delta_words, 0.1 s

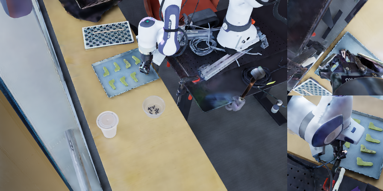R 19 1211 1030, 0 100 0, -44 0 -90, 27. Camera 1241, 0 82 58, 100 0 0

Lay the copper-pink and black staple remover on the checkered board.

R left 25 up 56 away 32 ccw 2 tipright 1 close 27
